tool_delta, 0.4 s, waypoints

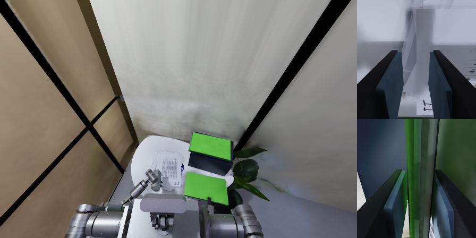R 292 1282 262, 20 14 97, -3 99 -13, 17. L -125 1290 381, 24 97 0, 2 0 100, 19. Camera 1362, 2 74 67, 100 -3 0

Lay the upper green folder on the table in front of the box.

R499537513500500500494 L501500500499500500499
